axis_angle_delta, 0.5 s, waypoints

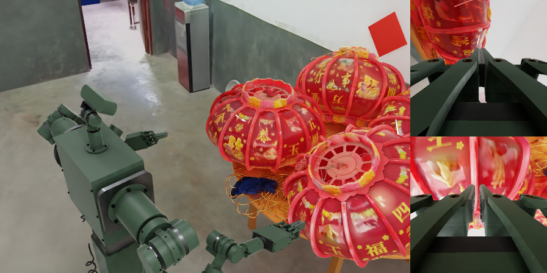R 574 -465 250, 96 2 -29, -9 97 -24, 7. L 570 435 169, 61 -70 37, -32 21 92, 0. Base. Head 0 34. Camera -294 -1004 1298, 51 65 -56, 78 -62 0

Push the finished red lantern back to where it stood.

right position: 0.9 -0.4 -1.0; rotation: 0.70 -0.61 -0.36 0.1; gripper: 0.6
left position: 0.0 0.0 0.0; rotation: 0.82 -0.15 0.55 0.1
base: 0.0 0.0 0.0
head: 0.2 0.0
